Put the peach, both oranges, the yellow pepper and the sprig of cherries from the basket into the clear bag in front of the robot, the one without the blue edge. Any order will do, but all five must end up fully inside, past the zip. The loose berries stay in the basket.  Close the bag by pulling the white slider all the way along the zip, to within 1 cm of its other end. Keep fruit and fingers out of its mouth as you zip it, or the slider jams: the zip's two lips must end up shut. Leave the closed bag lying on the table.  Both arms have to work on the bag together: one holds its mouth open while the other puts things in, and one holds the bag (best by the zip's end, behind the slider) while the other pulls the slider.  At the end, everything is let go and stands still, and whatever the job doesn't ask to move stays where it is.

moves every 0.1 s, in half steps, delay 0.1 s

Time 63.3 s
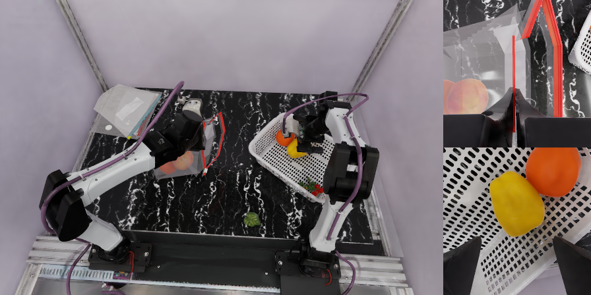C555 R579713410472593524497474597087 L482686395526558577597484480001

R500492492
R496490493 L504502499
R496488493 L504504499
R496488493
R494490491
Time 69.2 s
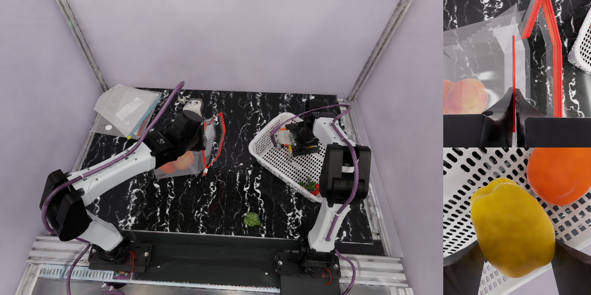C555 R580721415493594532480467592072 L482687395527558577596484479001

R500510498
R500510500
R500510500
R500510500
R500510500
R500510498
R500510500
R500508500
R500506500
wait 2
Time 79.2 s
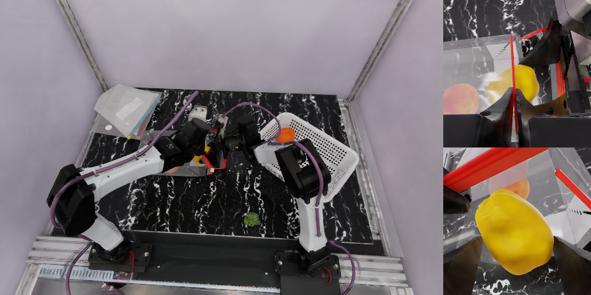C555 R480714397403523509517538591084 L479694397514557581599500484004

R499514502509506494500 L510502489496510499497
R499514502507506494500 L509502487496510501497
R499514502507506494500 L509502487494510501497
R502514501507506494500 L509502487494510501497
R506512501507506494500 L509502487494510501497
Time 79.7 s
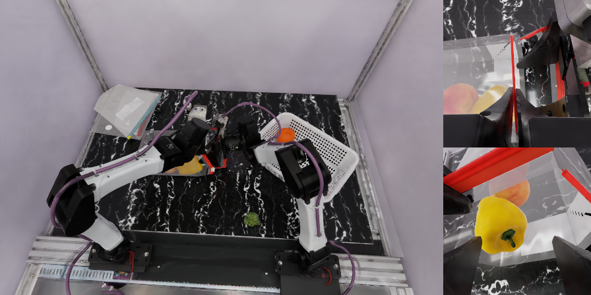C555 R480713398403522509517536592085 L479694397514557581599499484004

R526502496507506494500 L509502487494510501497
R546490493505506495500 L509502487494510501497
R567476488506504492500 L507498488496510499497
R582464489506504492500 L498494492496506501497
R576466492508504492500 L486496495
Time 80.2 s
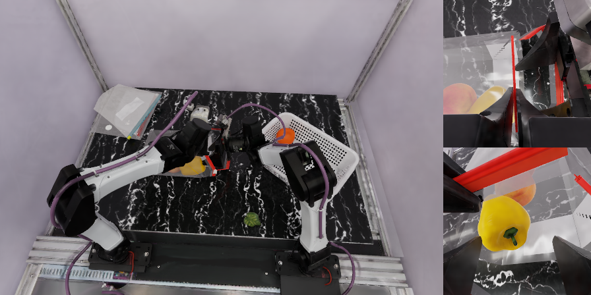C555 R485711395403523508516537592086 L484693396521557580597494478004

R579464493510504489500 L467496498494496508497
R581462495511504485500 L451502500493490512497
R584460492512504481500 L438508500491486514497
R592454496515504476500 L431512502490482517497
R596450504516504473500 L419520505489478521497
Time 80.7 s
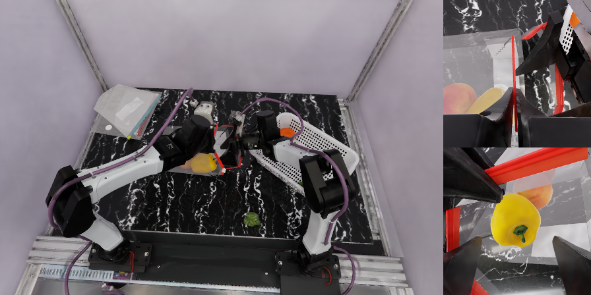C555 R498701390404526506515534593086 L493685395538551577592480468003

R596450506518504471500 L409532508488474526497
R604462512520502462500 L401544505484472528497
R611474518524502455500 L394554505481472531497
R616494536528500446500 L386566505478472538497
R623518549531500439500 L383576501475472543498
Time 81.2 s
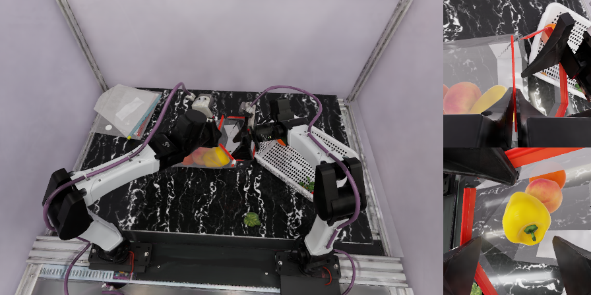C555 R509689389407536502512526596086 L498676395547541578587466465002

R606540548528504444500 L377590501475472551498
R593556545521508452500 L370598500475472558498
R587560545520514456500 L368600499476474561498
R584558550521514460500 L367600503478472561498
R583556552521516460500 L366598506478470563498
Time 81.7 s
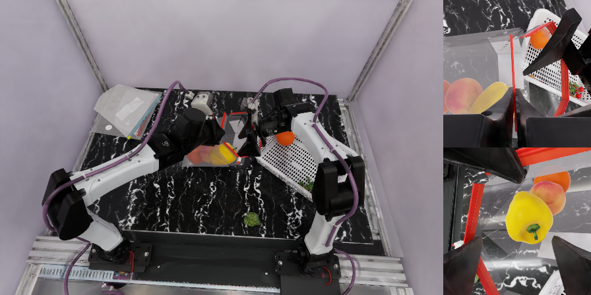C555 R512686388409542498509523597084 L499675395550540577585461465002

R581556555522516462500 L364598506478470563498
R581556555522518462500 L364598506478470563498
R582554556522518462500 L364598506480470562498
R580556557522518462500 L364598506480470562498
R582556556522518462500 L364596506480470562498
R582556556522518462500 L364598506478470563498
R582554556522518462500 L362598507478470563498
R580556557522518462500 L362598507480470562498
R500500500500500500500 L500500500500500500498
hold
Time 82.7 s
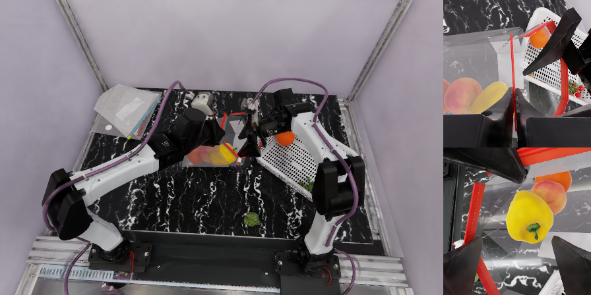C555 R512687388409542498508522597084 L499675394550540577585461465002

R502500501 L493504506
R504504507505502497500 L480512511500492508498
R506504507505502495500 L473514517501490512498
R506506507505502495500 L473514517501492512498
R506506507503502495500 L473514517501492514498
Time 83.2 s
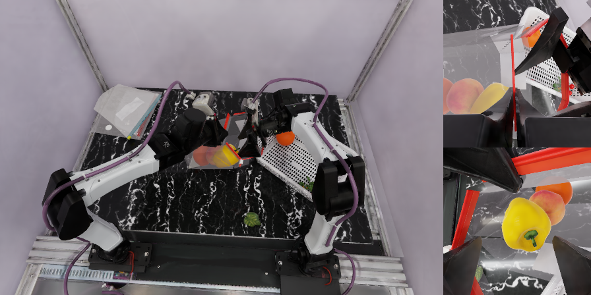C555 R512686388409541497508524597086 L502674393554539575582457463002

R506506507503502495500 L473516517501492514498
R506506507503502495480 L475514514501492512498
R506506507503502495480 L475514514501492512498
R503504503503502497485 L475514514501492512498
L473514517501488512499
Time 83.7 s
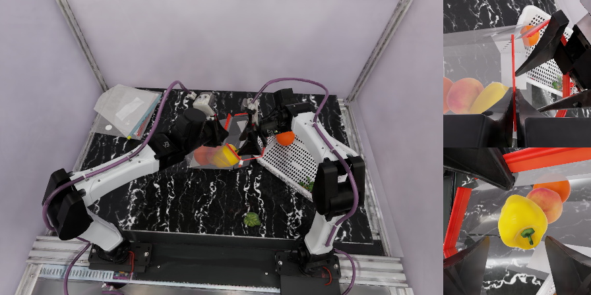C555 R513687389410544499510522597066 L502673393555539574582457461001

R498496499 L473514517500488510499
R499498494 L476516512498490509499
R499498494 L480518509498490509499
R499498494499498502482 L483518508498492509499
R498498492499498502482 L483518506498492507499
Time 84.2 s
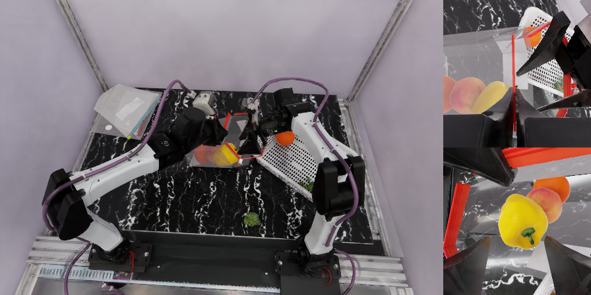C555 R513687389410544500510521597061 L501673393554539575583459461001

R498496492504498501475 L487516505498494507499
R496494491513498501487 L487516505497494505499
R495488489521496501479 L489516505497494505499
R495480489529496501487 L491514504497494503499
R495478489531496499480 L491514504497494503499
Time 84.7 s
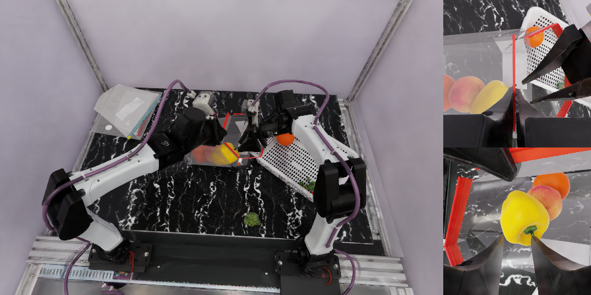C555 R513687389410543502509515598025 L501673394553539575583460462001

R494478491533496498488 L491514504497494503499
R493482496529498499492 L492514502497496503499
R493486498525498500500 L496512501
R494488499518498500500 L503508497
R494488501512498499500 L513502493499506496499
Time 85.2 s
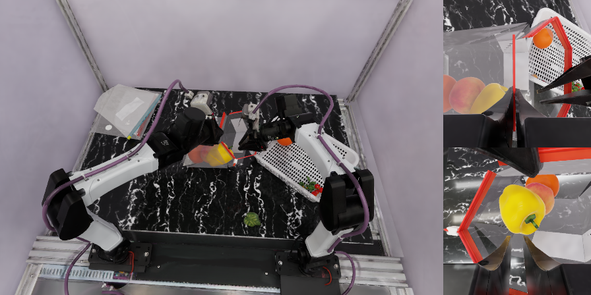C555 R513686387410543507509502600013 L498675395548541577586463466001

R492488502510498500500 L515500492499506496499
R492488500508496500500 L517498492499508496499
R491488498508496500500 L517498492501508496499
R493488498506496501500 L515498494501506496499
R493488498504498501500 L513496495501506496499
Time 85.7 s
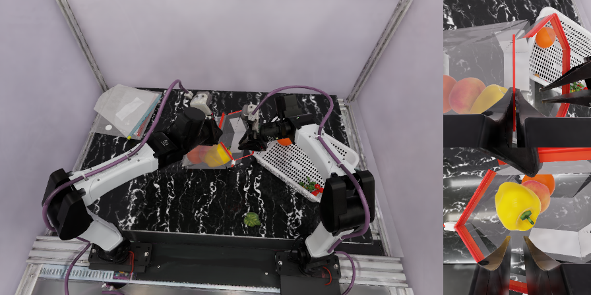C555 R512686388410544508509499600013 L498676395548542577587463467001

R498490499 L512492497501504496499
R498492500 L512490497503504495499
R499496502 L508490500
L508490500
L506492501
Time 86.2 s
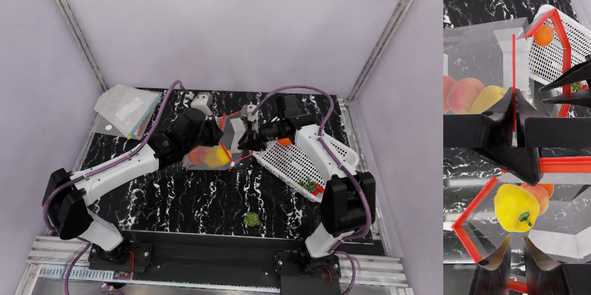C555 R512685387410543509508497600013 L498676395549542576586462465001

L504494499
L502496500
hold
hold
hold
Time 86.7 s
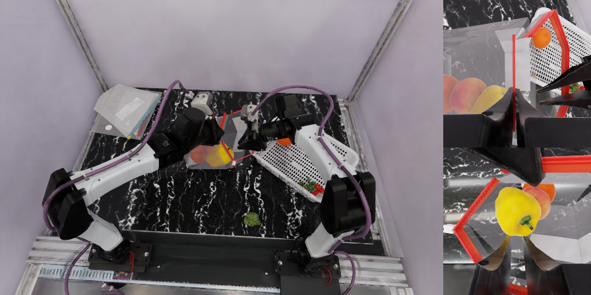C555 R512685388410543509508497600013 L499675395550541577585462465001

hold
hold
hold
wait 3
R508494498
R514488499 L498500499
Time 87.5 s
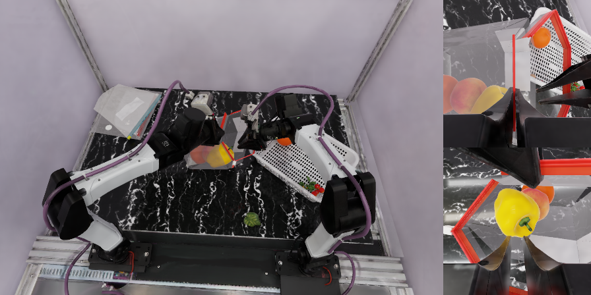C555 R512684388410543509508496600013 L499675395550541577585462465001

R533470498 L482496500497496503499
R552458494 L467494502494494508499
R567462496497498497500 L438488507491488514499
R573474495494496493500 L412480509488484519499
R550500486490494494500 L420470509491484514499
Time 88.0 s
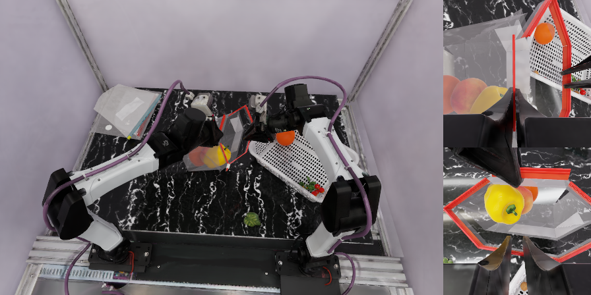C555 R518675391411543513510490599013 L497677395548545576587464467001

R548532495488494484517 L412462509490486517499
R551552506490496476517 L409462508488490517499
R547548515494496475512 L417468506488492517499
R556560526496498468523 L412472509483496516499
R563566530499500463522 L413478505479500517499
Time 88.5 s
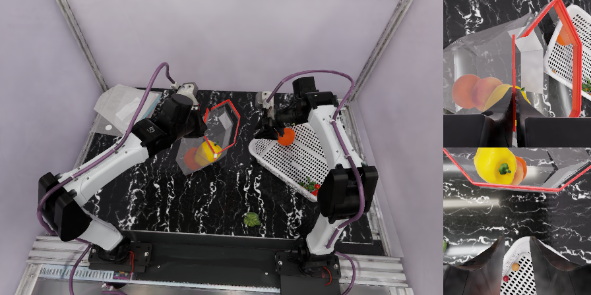C555 R527678396416553511507490599036 L482672399536554576592469479001

R561566533501500463516 L414478502477504516499
R568572535501502461524 L415478506475506514499
R573574538500502459523 L419486507471508515499
R573570538503502460516 L425494506469510516499
R577572537502500458514 L424496502469512516499
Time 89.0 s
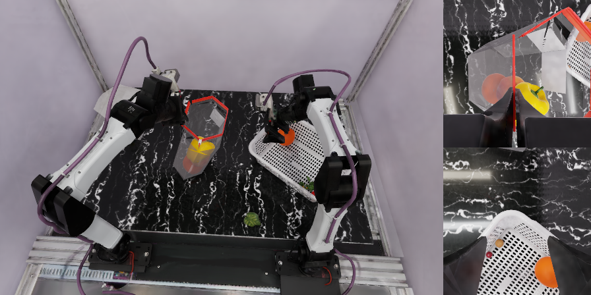C555 R536688405429568515505484599074 L467667404532565569594471483001

R582572534502500458513 L423496498466512514499
R585570537504500458509 L423492496466512514499
R591570536505500460500 L426492493468512512499
R591568538505500460500 L429496488468514512499
R594566541507500459500 L430498484467514510499
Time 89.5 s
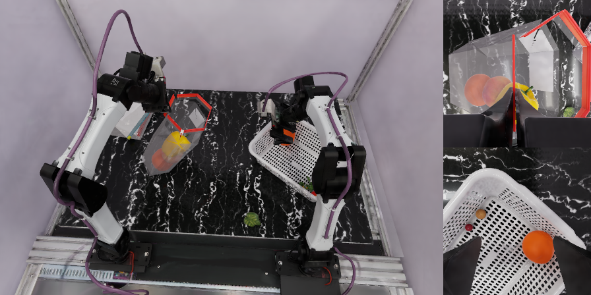C555 R548700412445582517502481598087 L454665409529576558596474485001

R573550530505500468500 L450500479473512509499
R568546527505500470500 L463502474477510506499
R563540524504498474500 L472504468479510505499
R561542522504498474500 L477498473484508504499
R560544518501500477500 L477498481486506503499
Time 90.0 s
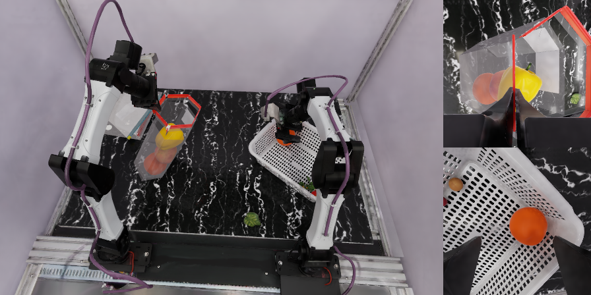C555 R558707418458588521498476597087 L448664409529583548596476484001

R553538516501500479500 L475500483488504503499
R543532508500500482500 L480498484490504502499
R540530505498500484500 L484498483492504500499
R537528501497500486500 L488496482492504500499
R537530499495500489500 L490496484494504499499
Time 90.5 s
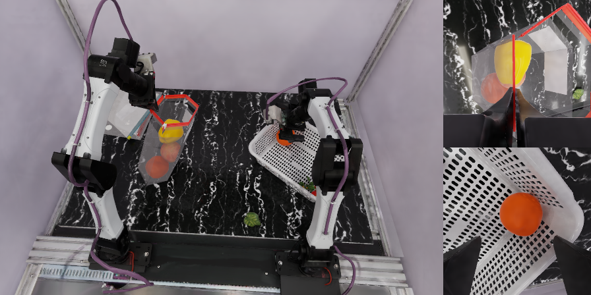C555 R562710421465591524497474596087 L446664409528584546596477484001

R537532499495500489500 L490496486494502499499
R535530500497500488500 L488498486
R531526499497500488500 L491498488
R526524496496500491500 L494500491
R522526490492500494500 L499502494
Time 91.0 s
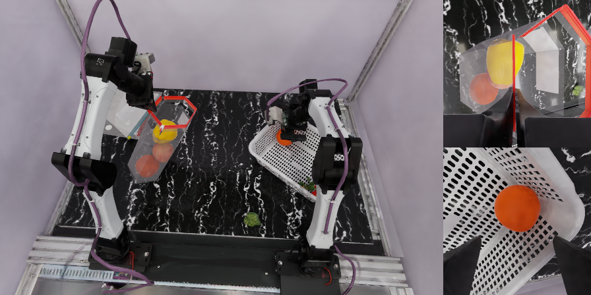C555 R565711423469592525496472596087 L445664408528585544596476484001

R520526489492500494500
R520524487492500494500
R520520487493500496500
R520520487493500496500
R518518488493500496500
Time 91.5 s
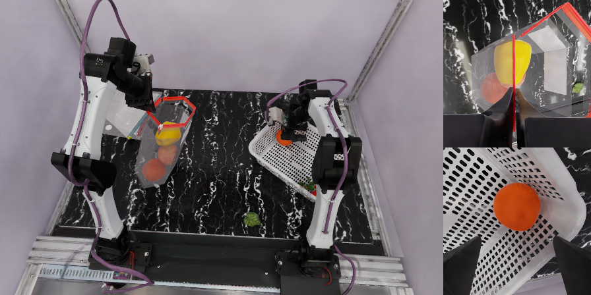C555 R566712423470592525495472596087 L444664407529586543596476484001

R513518487493500498500
R505514486493500498500
R499510488
R498506490
R498504492
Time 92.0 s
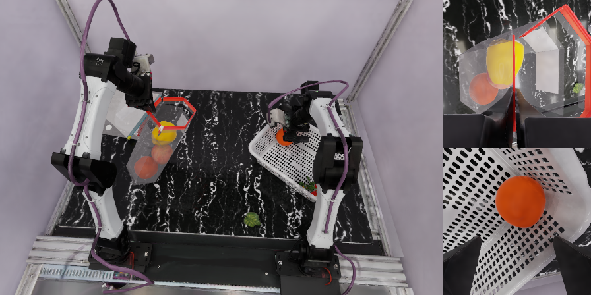C555 R568714423472593524495474596087 L444664407529586543596476484001

R499504494
R497502497
hold
hold
hold
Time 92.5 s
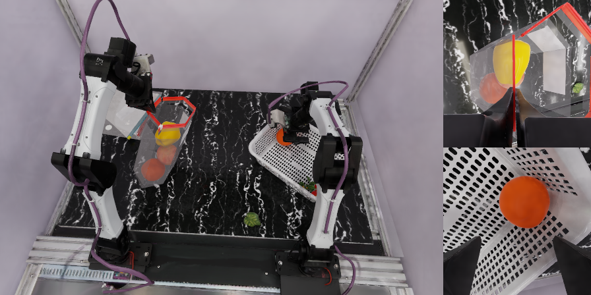C555 R568715422472593522495476597087 L444664407529586543596476484001

hold
hold
hold
hold
hold
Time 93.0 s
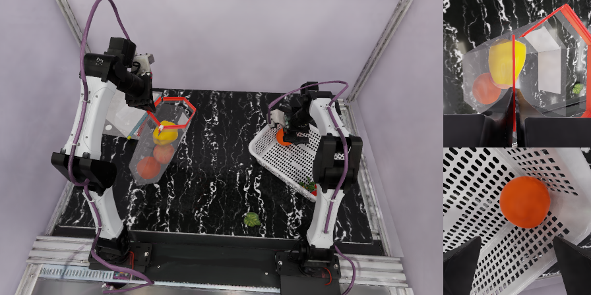C555 R568715422472593522495476597087 L444664407529585543596476484001

hold
hold
hold
hold
hold
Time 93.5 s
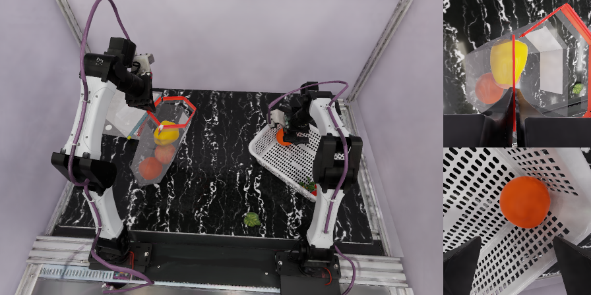C555 R568715422472593522495476597087 L444664407529585543596476484001

hold
hold
hold
hold
hold
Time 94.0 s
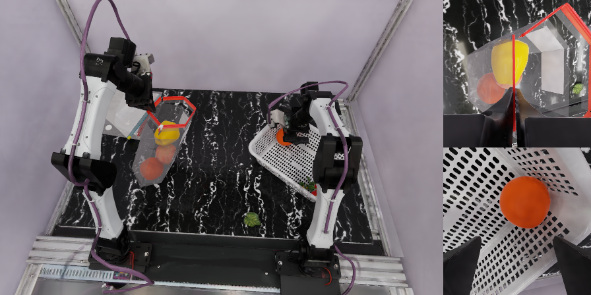C555 R568715422472593522495476597087 L444664407529585543596476484001

hold
hold
hold
hold
hold
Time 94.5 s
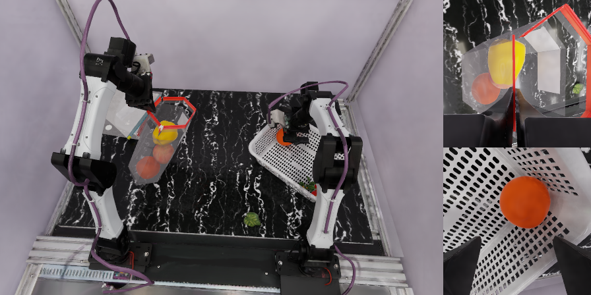C555 R568715422472593522495476597087 L444664407529585543596476484001

hold
hold
hold
hold
hold
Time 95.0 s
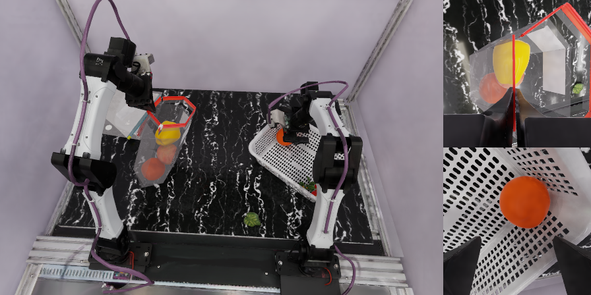C555 R568715422472593522495476597087 L444664407529585543596476484001

hold
hold
hold
hold
hold
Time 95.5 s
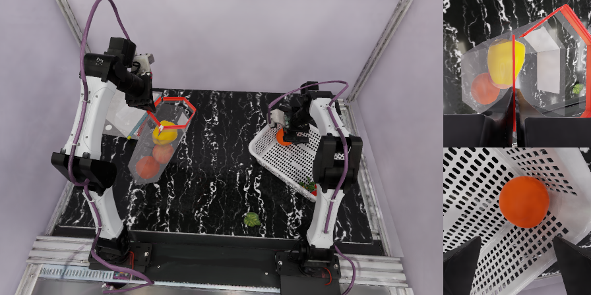C555 R568714422472593522495475597087 L444664407529585543596476484001

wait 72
R499510502502498500500 L504502499504500499499
R498522507505496497500 L505504497508500498499
R495546514509492494500 L511504493519498495499
R491572514512490489500 L514484490535496492499
R489580515511488487500 L520470491547494489499
R487576522513486485500 L527462502556494486499
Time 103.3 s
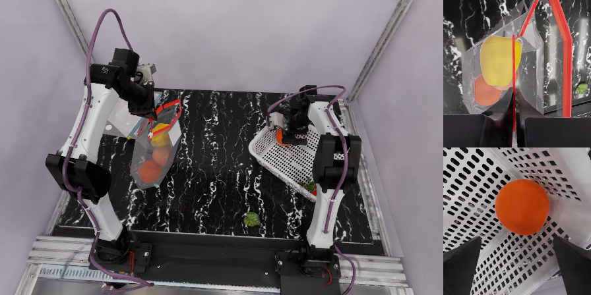C555 R568720423472593525494473596087 L444672404529586543596475485001

R488560528513488487500 L532466513558492486499
R491554523510492489500 L531474519558490484499
R495548514504494491500 L530474524556490484499
R496542507502496491500 L526470524554490485499
R496532501500496492500 L532468523549492488499
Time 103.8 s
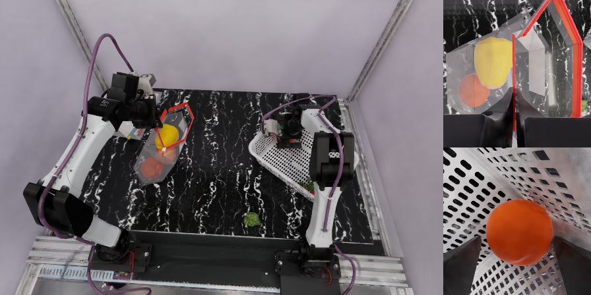C555 R566729428474592529490467594087 L449674400533572562594473482001

R497526495500496492500 L540470519541492490499
R498522492498496492500 L561480512534494496499
R500520492499496494500 L571492505527494500499
R502518491499496494460 L578500500523494503499
R502520491499496494460 L576504498519492504499
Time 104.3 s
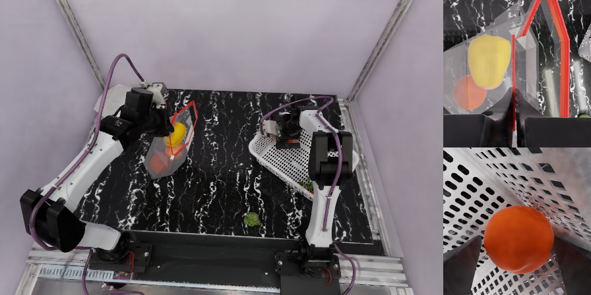C555 R565731429475592530489466593076 L461679398533563570594476477001

R500518490497496495460 L549496507518490500499
R501516487497498495460 L549504509517488502499
R501516487495498495460 L554514510513488503499
R501516485495498497460 L549512509511490503499
R501518485493498498490 L556518503511492503499
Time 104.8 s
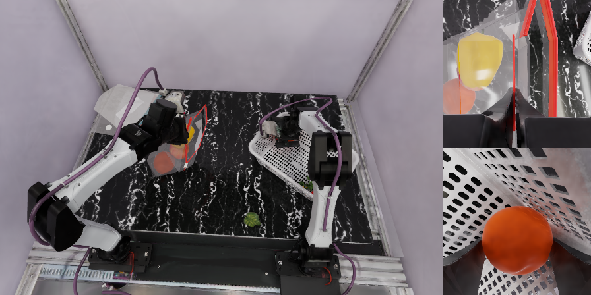C555 R565731429476592531488465593072 L473683396531561573595481475001

R501518485493498498490 L552520502511490503499
R501518485493498498490 L548516503511490503499
R501518487493498498490 L542512504511492502499
R503506485493500498490 L521502509510490500499
R502496483493500498490 L507492511510490498499
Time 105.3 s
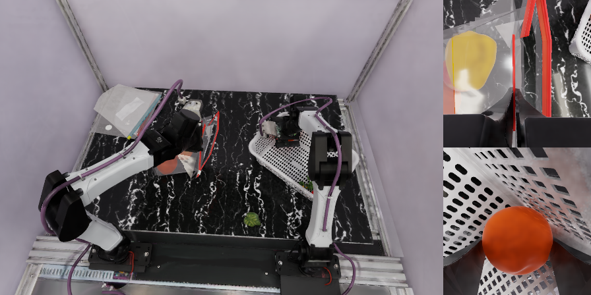C555 R565731429476592531487465593072 L482688394529561574596484476001

R504482483494500499490 L503488512508492498499
R505472480494500499490 L502490510508494498499
R505462480494500499490 L502490510508494498499
R507456478494500499490 L502490510508494498499
R507450480 L504492507506496499499
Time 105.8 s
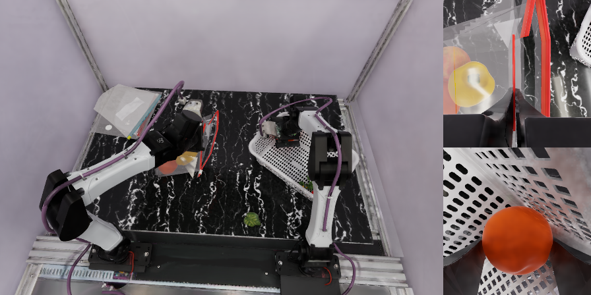C555 R565731429476592531487466593072 L481688395527559576596484478001

R506450484 L503494503
R505444488
R506438492
R507432496
R508428500506502501490
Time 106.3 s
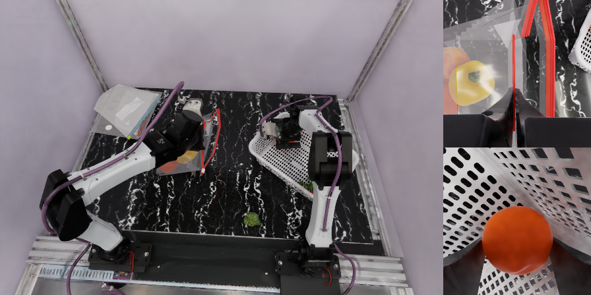C555 R565731426477594525486471595072 L482687396526557578596484479001

R508430506508502500490
R507430511511502502490
R507432513513502501490
R507434513513502501490
R507434513513502501490
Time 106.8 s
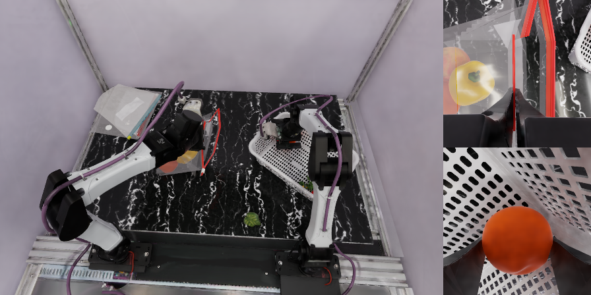C555 R565730425477594524486473595072 L482687396526557578596484479001

R505438513511500502490
R503456512508500500490
R502486501
R502512493
R502522491
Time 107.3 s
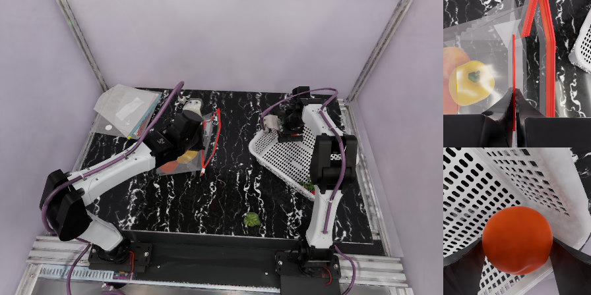C555 R566720427477592530486466593072 L482687396526557578596484479001

R501520494
R499518496
R499518496
R499518496
R499518496
R499518496
R499516496
R500514498
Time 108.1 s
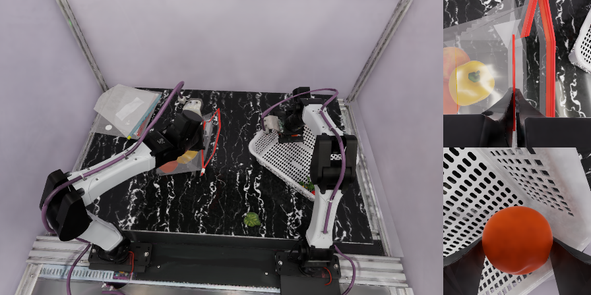C555 R566721426477593529486467593072 L482687396526557578596484479001

R498506500
R498500500
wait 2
R499496502
R501496504
R501496504
R489486497501502506490 L500502498
R479478489498502511490 L501504498498500500499
R459460475495504522490 L501504498
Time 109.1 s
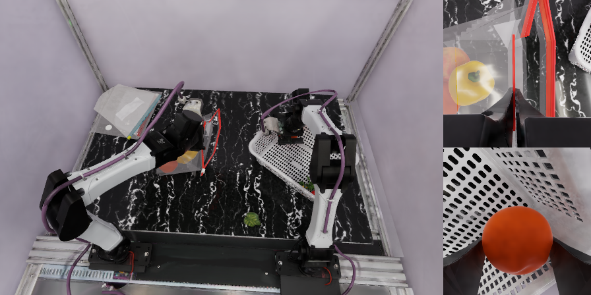C555 R566722426477593528486469594072 L482687396527557577596484479001

R444444462493506531490 L500502498
R438434455491506533490
R427416452492506535490
R419412445492506537490
R416414442489508540490
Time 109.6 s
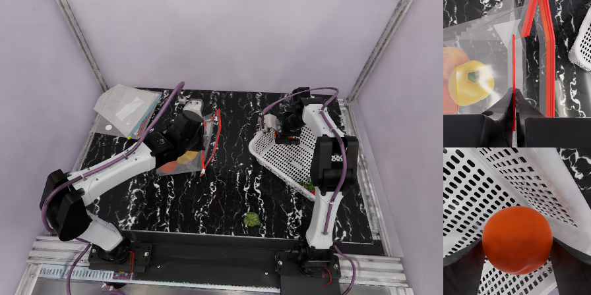C555 R559718421465590525492471595072 L482687395527558577596484478001

R414414441489508542490
R415416438486508543490
R417420436486508543490
R415420436484508543490
R413418437484506545490
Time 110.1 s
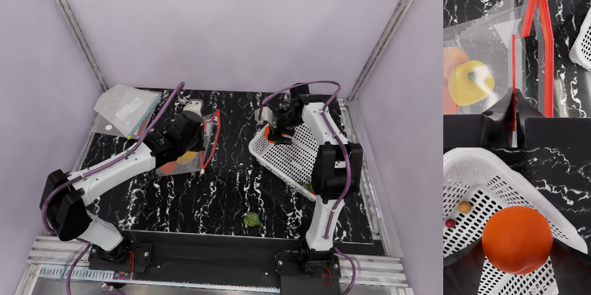C555 R547706414448583522501475597072 L482687395527558577596484478001

R418420442484506543490
R418418442484506545490
R418416442482506545490
R423420447484506543490
R420416449484506545490
